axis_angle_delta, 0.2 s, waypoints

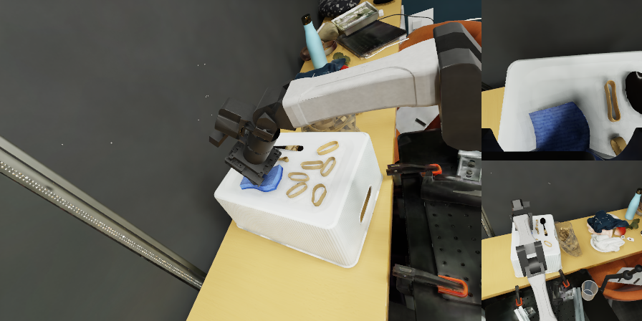R 595 95 172, 69 0 -73, -5 -100 -4, 48. Camera 218 352 582, 69 -43 -58, -72 -51 -48

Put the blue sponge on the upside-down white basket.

position: 0.5 -0.2 0.6; rotation: 0.05 -0.98 -0.17 1.8; gripper: 0.8
